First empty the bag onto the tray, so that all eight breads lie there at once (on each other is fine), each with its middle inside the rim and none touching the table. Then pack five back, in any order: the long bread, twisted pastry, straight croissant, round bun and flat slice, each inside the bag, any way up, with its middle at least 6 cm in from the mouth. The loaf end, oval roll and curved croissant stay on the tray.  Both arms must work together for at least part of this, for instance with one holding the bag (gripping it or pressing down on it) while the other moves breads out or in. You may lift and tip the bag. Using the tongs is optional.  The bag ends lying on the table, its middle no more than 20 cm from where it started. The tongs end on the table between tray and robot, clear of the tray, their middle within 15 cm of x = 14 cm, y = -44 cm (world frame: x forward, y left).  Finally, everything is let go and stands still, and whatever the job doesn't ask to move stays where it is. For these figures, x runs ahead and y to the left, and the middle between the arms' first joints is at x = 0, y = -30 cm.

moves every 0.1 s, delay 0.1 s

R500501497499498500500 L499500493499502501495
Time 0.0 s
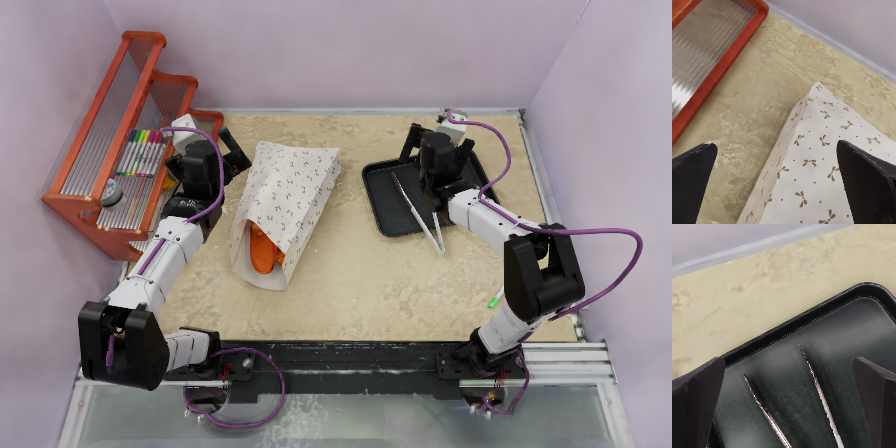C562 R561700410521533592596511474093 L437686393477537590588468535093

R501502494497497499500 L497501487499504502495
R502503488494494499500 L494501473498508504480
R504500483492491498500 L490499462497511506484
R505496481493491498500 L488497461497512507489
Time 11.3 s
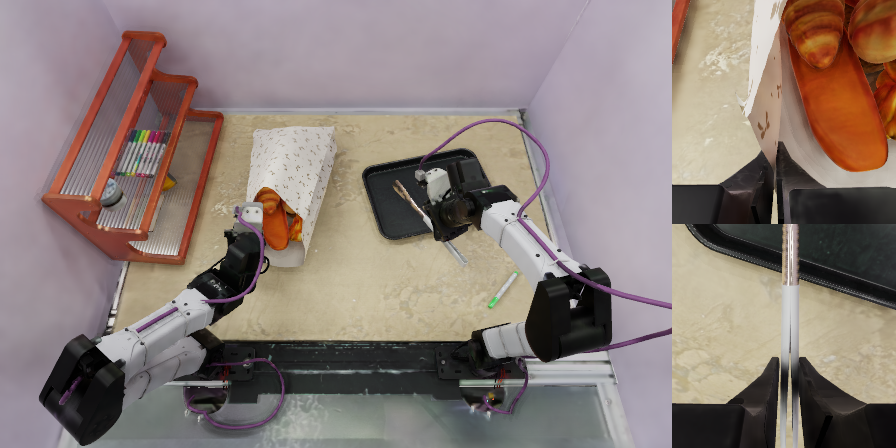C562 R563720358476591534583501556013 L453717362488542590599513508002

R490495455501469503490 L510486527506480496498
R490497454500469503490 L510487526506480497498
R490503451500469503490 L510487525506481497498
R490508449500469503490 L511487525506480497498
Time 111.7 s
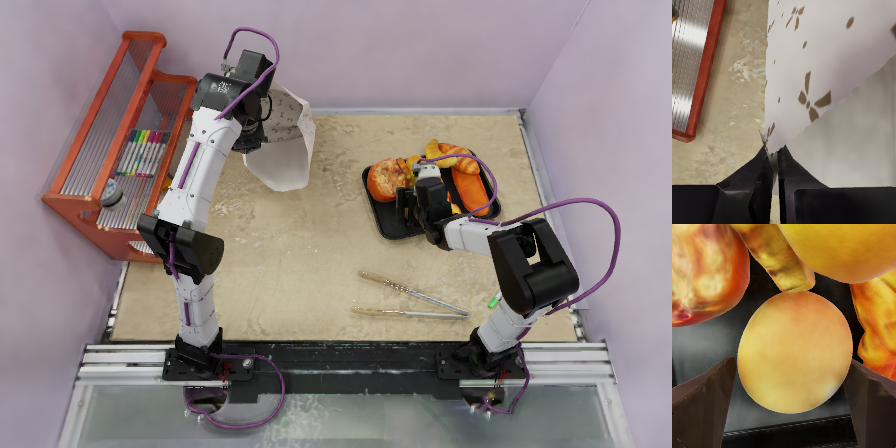C562 R555738388495566575600499508062 L453677393475583550595513527004

R502497505502498500460
R502498505502498500460
R502497505502498500460
R502494504
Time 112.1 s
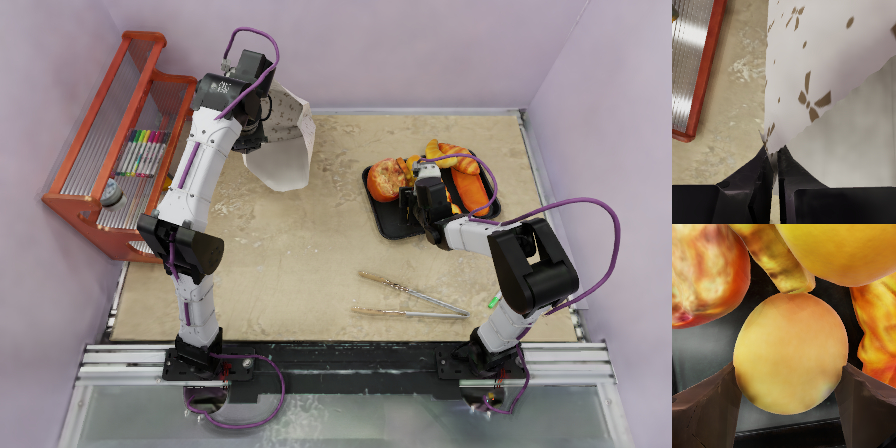C562 R555738388494565575600499508062 L453677393475583550595513527004

R501492503
R500483502
R499474502
R500467493
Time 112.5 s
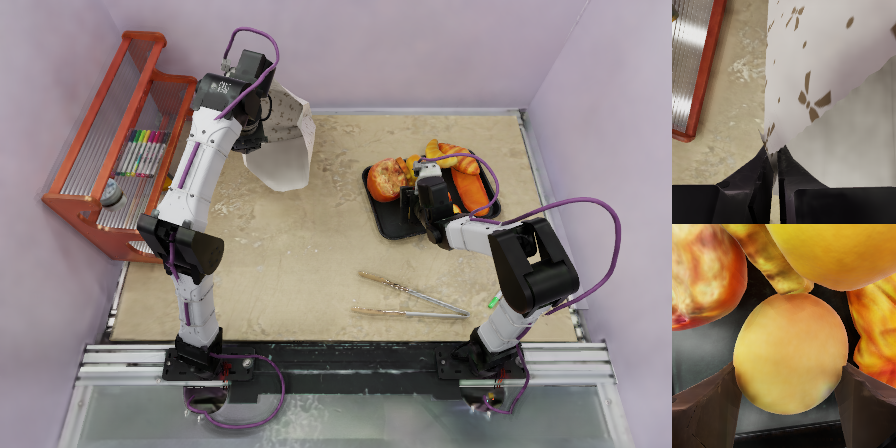C562 R556738388494566575600499509062 L453677393475583550595513527004

R501460487
R500448485
R500445484
R500442487
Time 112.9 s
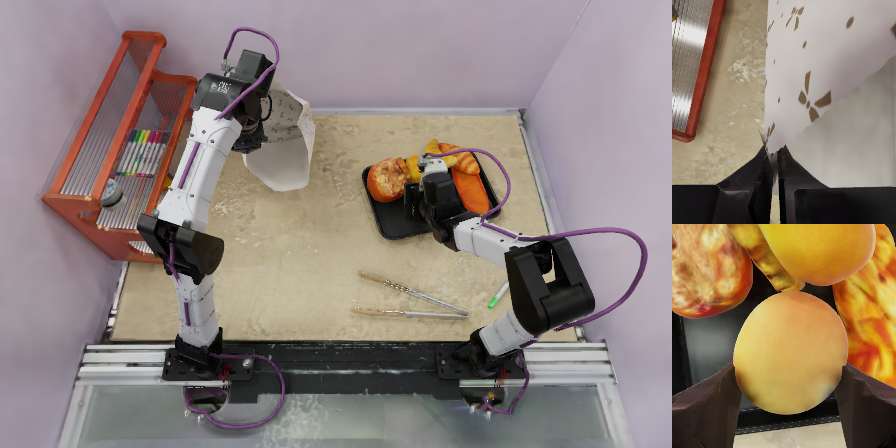C562 R557726385493563577600500509062 L453677393475583550595512527004

R499436492
R498451495
R499471492
R500491489496500499490
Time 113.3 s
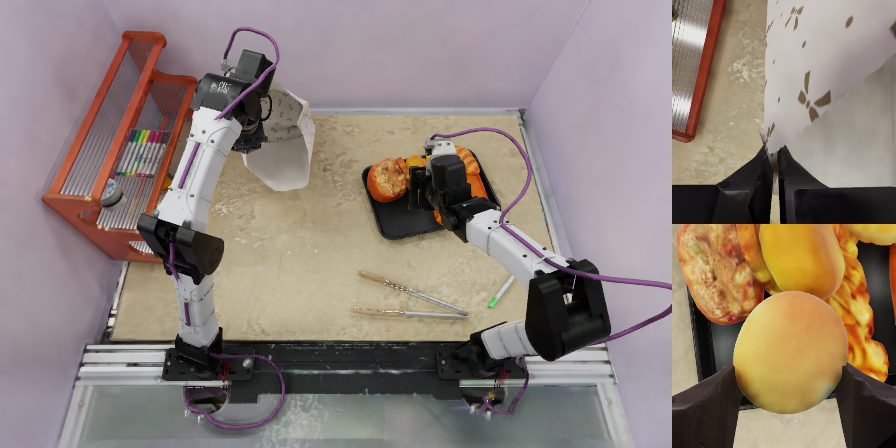C562 R557711386493562578600500509062 L453677393475583550595512527004

R500498490495500499490
R499494494
R497491496
R497490499
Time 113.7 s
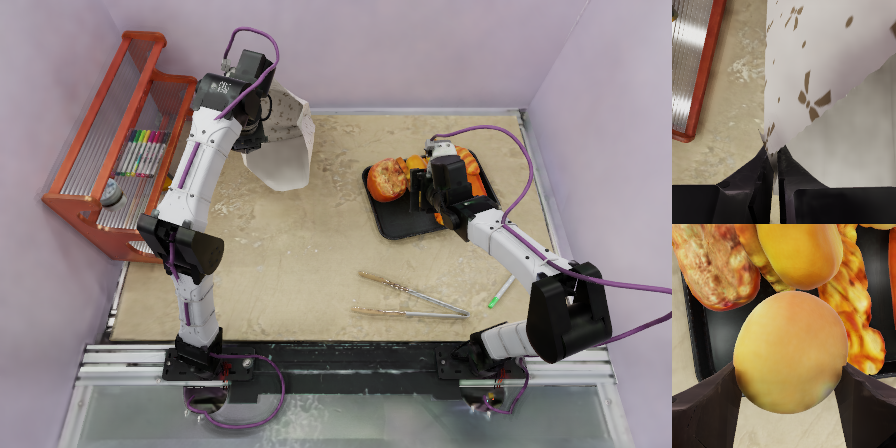C562 R558713383494566575600499509062 L453677393475583550595512527004

R497489500
R498491501
R499494501
R499497501
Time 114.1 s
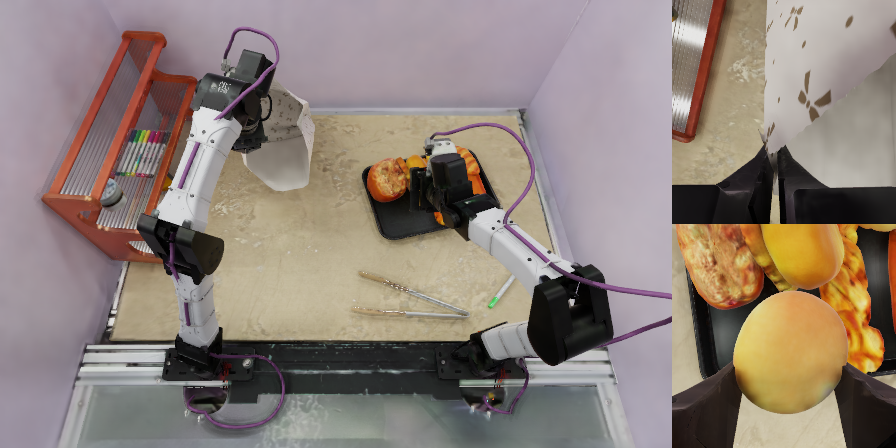C562 R557710383493565575600499510062 L453677393475583550595512527004

hold
hold
hold
hold
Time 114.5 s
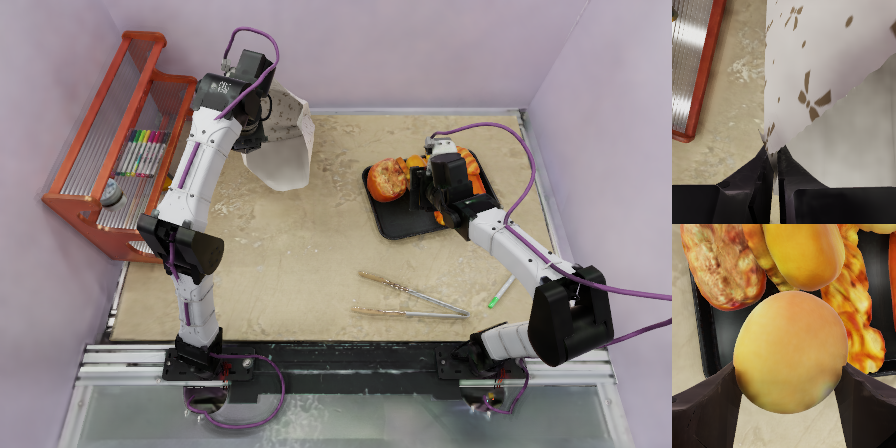C562 R556710383493565575600500510062 L453677393475583550595512527004

R492497499502502503490
R483494497503503507490
R470488495504505512490
R463484494505507516490
R465483496505508517490
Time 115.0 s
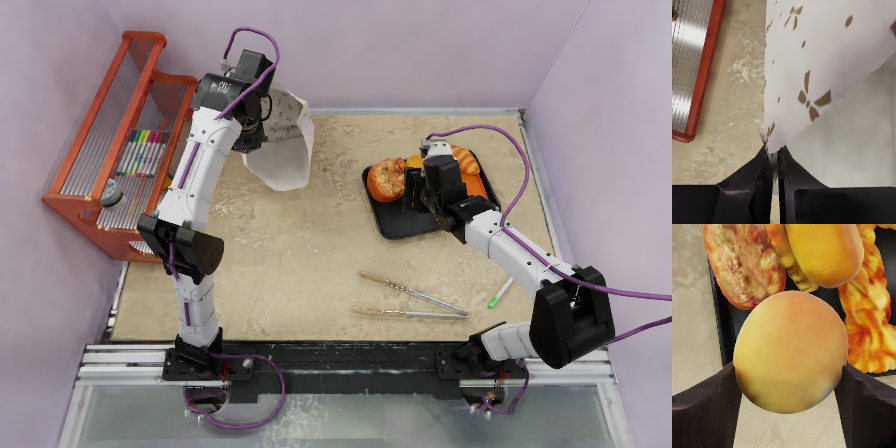C562 R549709381489564576599507508062 L453677393475583550595512527004

R464480498506510518490
R463477500507511520490
R466478501507511519490
R464477500507511520490
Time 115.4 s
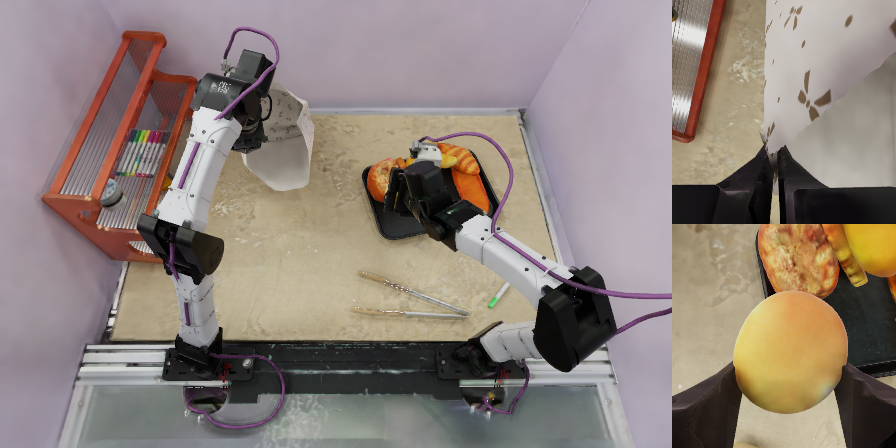C562 R536705378484559579597522502062 L453677393475583550595512527004

R464476500507512521490
R467478501507511519490
R466478502506511520490
R465479502505512521490
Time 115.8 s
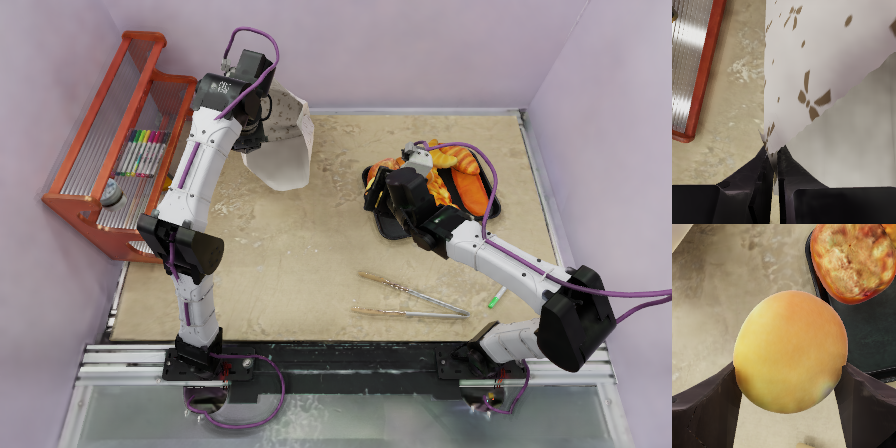C562 R525698376481552583592539497062 L453677393475583550595512527004

R469483503504511518490
R466485502504510519490
R466487502503511519490
R471489503502510517490
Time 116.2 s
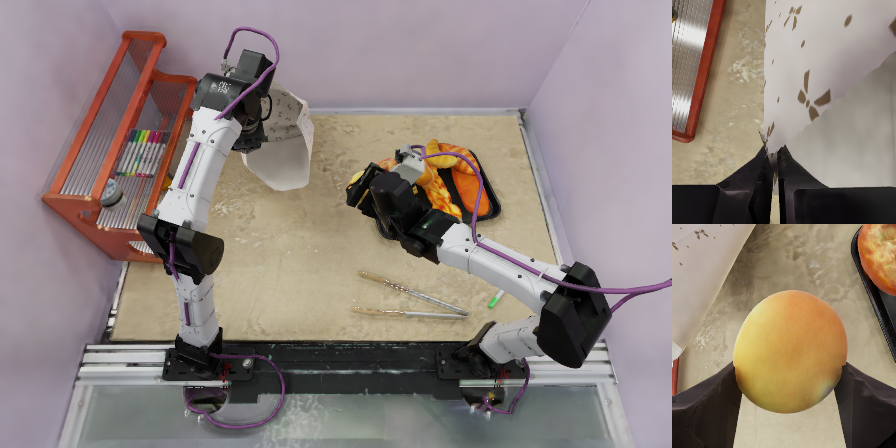C562 R515692374478545587583555492062 L453677393475583550595512527004

R467486502503510519490
R466485502503511520490
R470488503503510517490
R467487502502510519490
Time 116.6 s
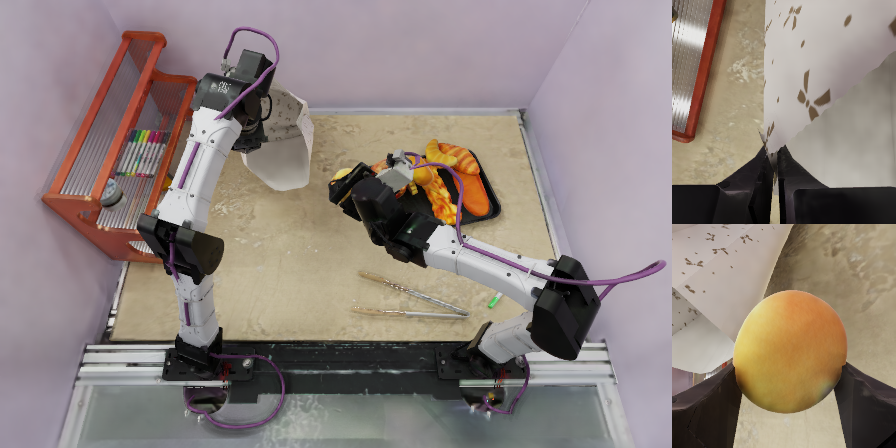C562 R503687373477539589571570488062 L453677393475583550595512527004

R467485502502511521490
R475489503502509517490
R472488502502509519490
R472488502502510521490
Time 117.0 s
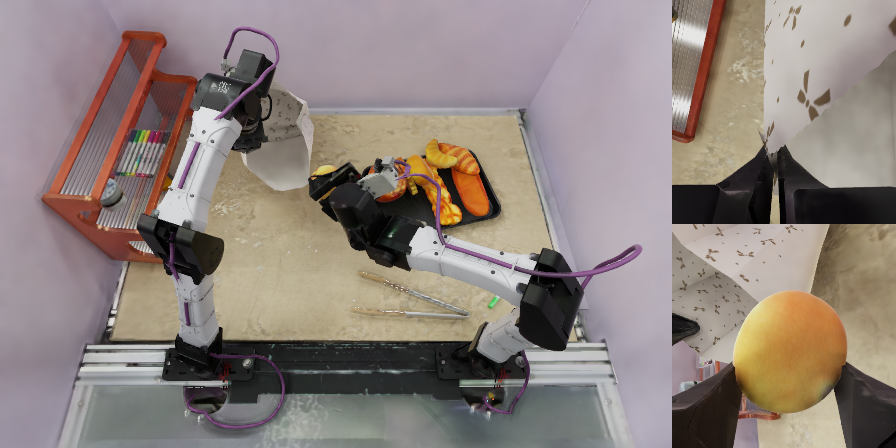C562 R494682371476533591556581486062 L453677393475583550595512527004

R467487503502510523490
R464487503503509525490
R469496511502509522490
R473503519502508519490
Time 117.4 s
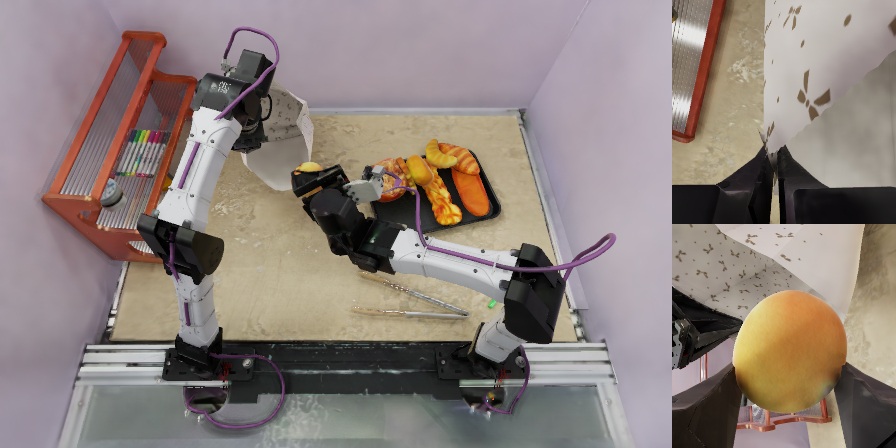C562 R483676371476525594536592484061 L453677393475583550595512527004

R478514530501507513490
R482523536501505509490
R488522533501503505490
R493524536501502503490
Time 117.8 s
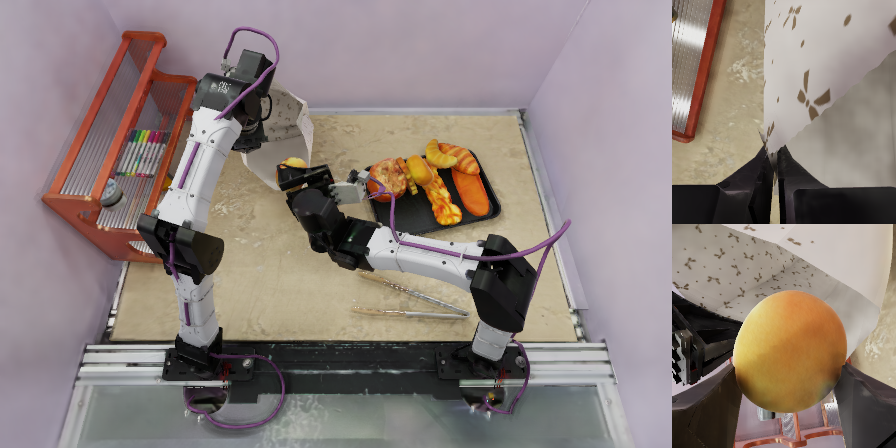C562 R477681378478522595525595483061 L453677393475583550595512527004

R493522534
R490521532
R491524527
R492527522499498497490
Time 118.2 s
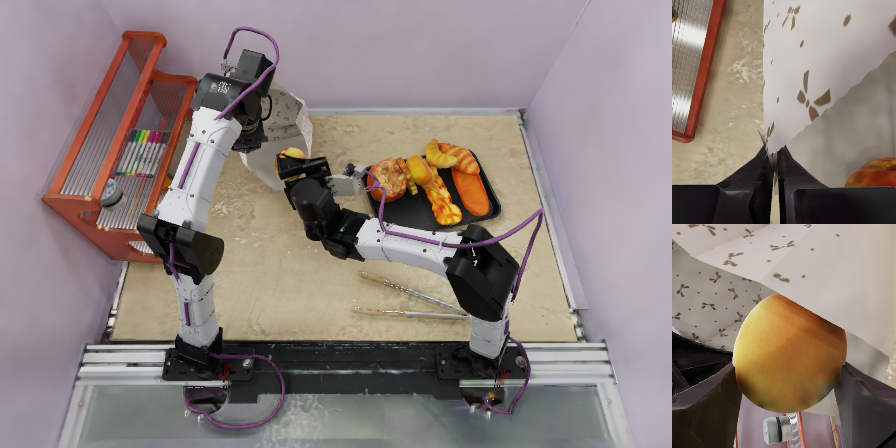C562 R475682386479519596518597485061 L453677393475583550595512527004

R494531519498498495490
R496534518497498494490
R497536517497498493490
R499539516496499492490 L501501499
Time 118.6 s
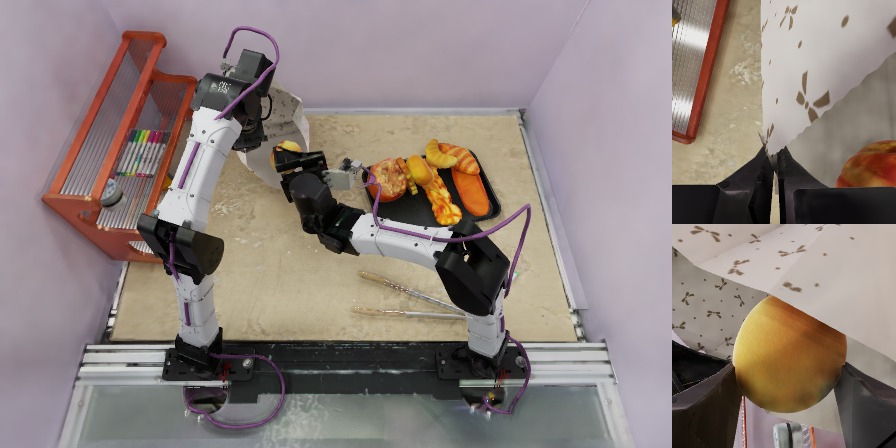C562 R473681390478516596515598487061 L453677394474582551595513528004

R499541515496499491490 L501502498
R499543515496499490490 L501501498
R500545515495499489490 L502502498
R501545513495499489518 L502502498
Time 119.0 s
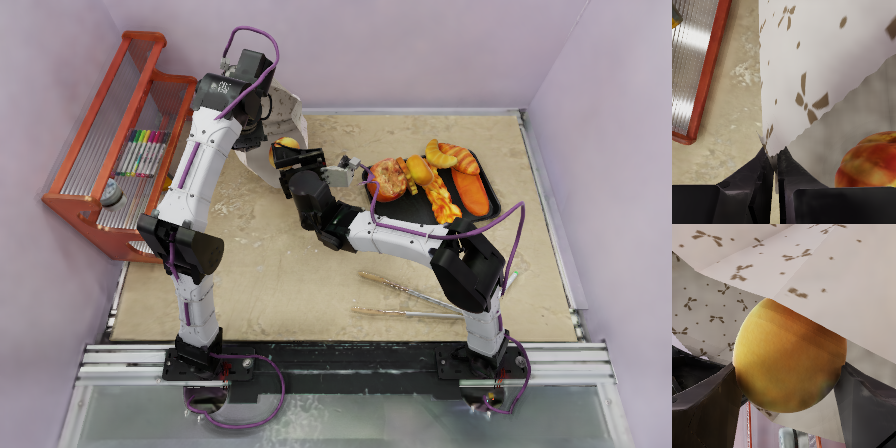C562 R472681392478514596512599488061 L453676394474582551595513528004

R502546511494499488519 L501501498
R503547509494499487518 L501501498
R503553508493498485500 L501501498
R503554508493498485500 L502502498
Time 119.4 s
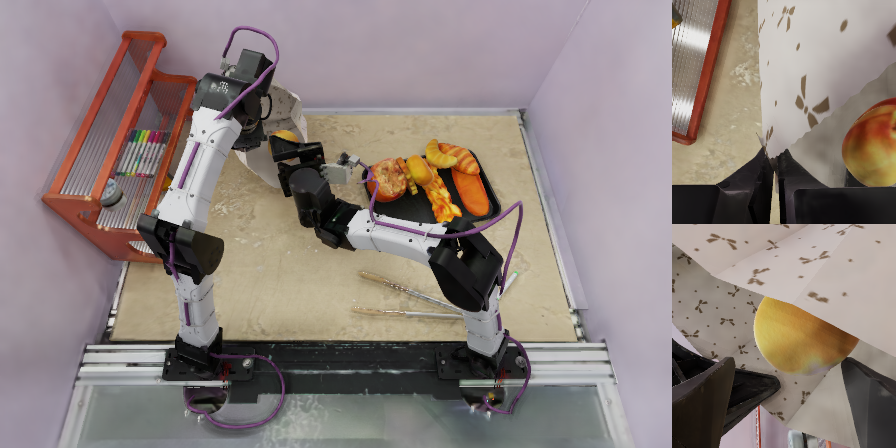C562 R471679393477512597510599490078 L452677394474582551595513528004

R503554508493499485500 L501501498
R504553507493499485500 L502501498
R505550506493500485500 L501501498
R506547504493500485500 L502499497
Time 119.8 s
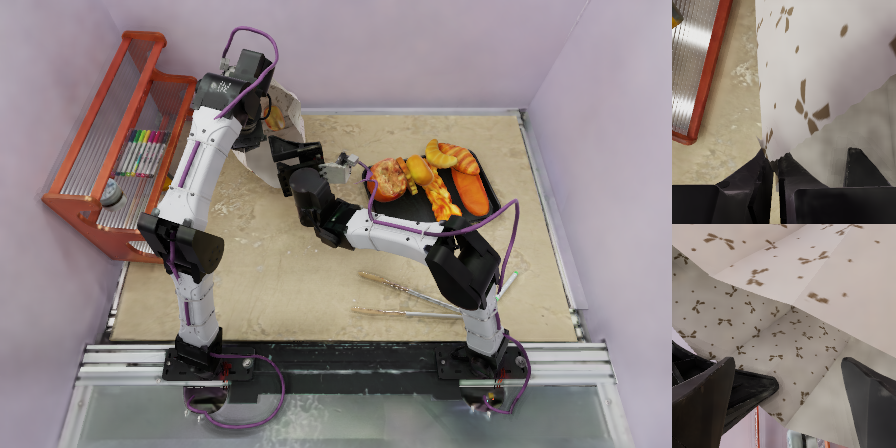C562 R470680394476512596509599490078 L452677394473582550595514528004

R506546504493500485500 L501498497
R506546504493500485500 L501498497
R506546504493501485500 L501498497
R507545504493501486500 L501498497
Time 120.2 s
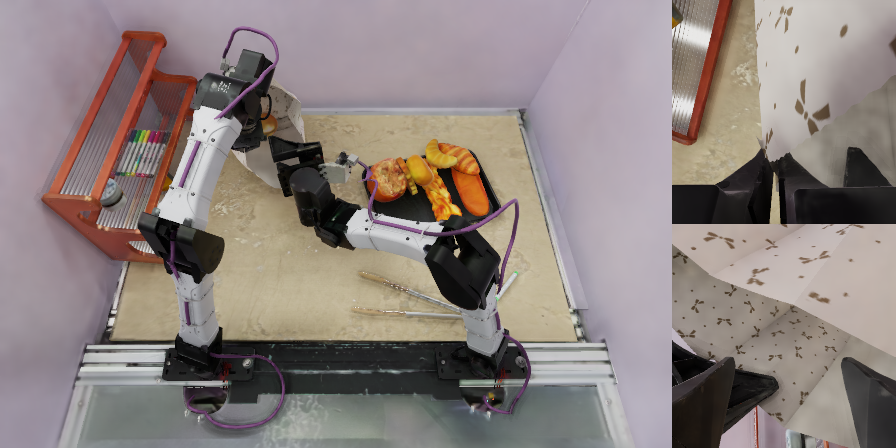C562 R470680394475512596509599490078 L452677394473582550595514528004

R507546504493501486500 L501498497
R507545504493501486500 L501498497
R507545504493501486500 L501498497
R507545504493501486500 L501498497
R507545504493501486500 L501497497
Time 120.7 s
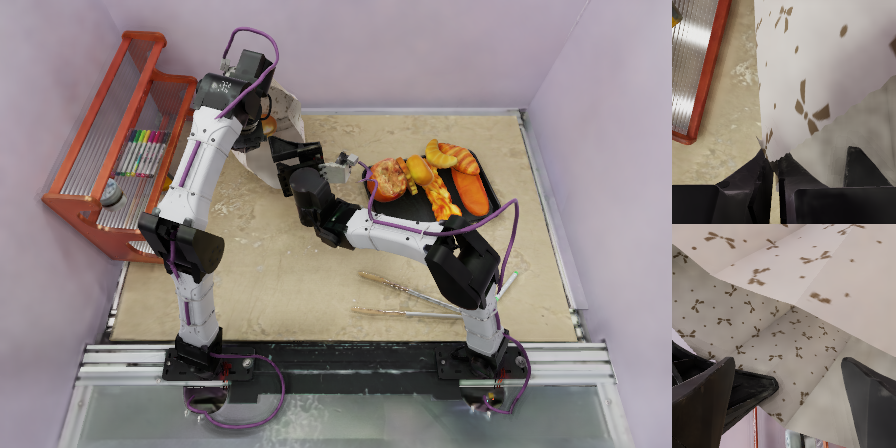C562 R470681394475512596510599490078 L452678394473583550595514528004

R507545504493501486500 L501496498
R507544504494501486500 L500496498
R507544503493501486500 L500496498
R507544503493501486500 L500496498
R500500500500500500500 L500496498
L500496498
L500496498
R501507500
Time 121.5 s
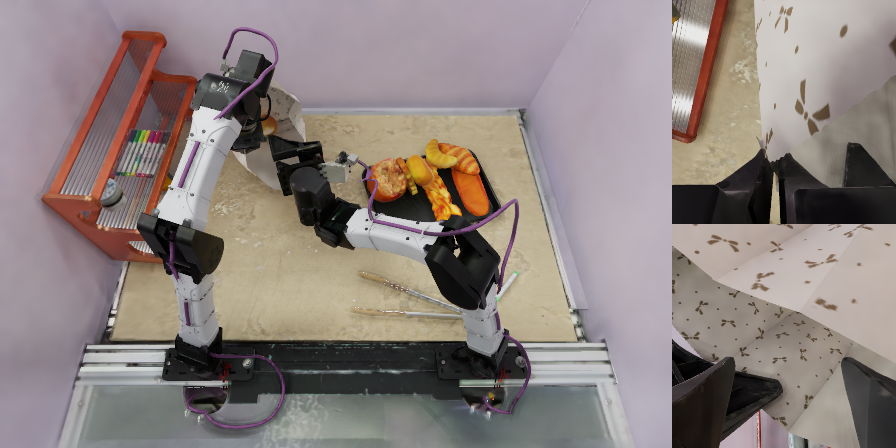C562 R470679394475510596508599491078 L452677393475583550595512528004

R501510500498500497500 L500501502
R501511500498500496500 L500502502
R501511500498500496500 L500502502
R503509496498500497500 L500502502
R504508493498500497500 L500502502
R508504484498500497500 L500502502
R511500475498500496500 L500501502
R518497465498500497500 L499501503
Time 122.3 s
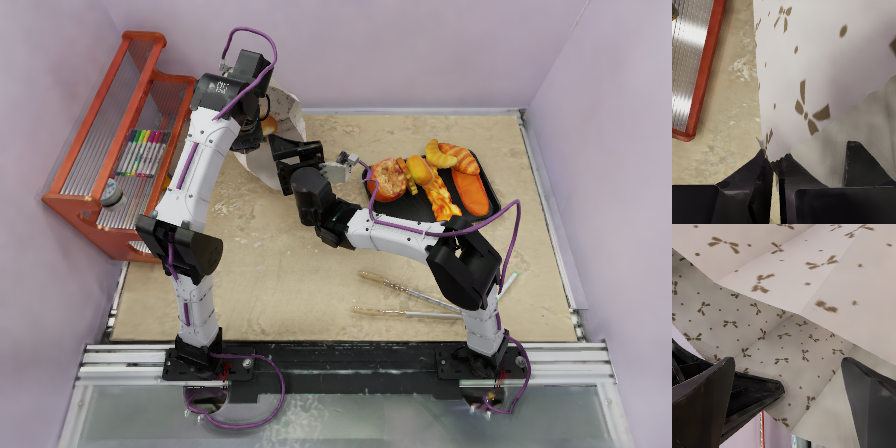C562 R471679392475511596508599491078 L453677392477584548596511526004

R524495460498501497500 L496499506503498503496
R524493461 L494498509504497503496
R530492468501499495500 L494498509504497503496
R537490476503497493500 L494498509504497503497
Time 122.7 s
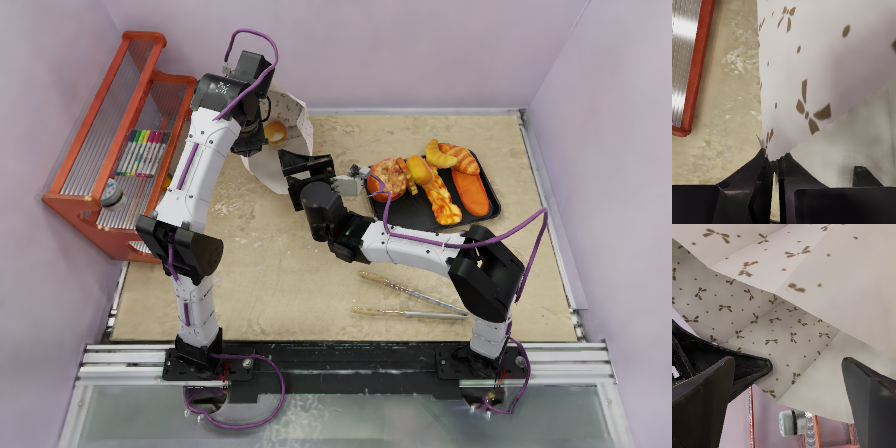C562 R478681382475515596514598488079 L454677391479585548596510525004

R534489484503497494500 L494499509504497503497
R535491493504494491493 L494499509504497503497
R536494503504492489493 L496499508503498502497
R537490505505491490495 L497501505
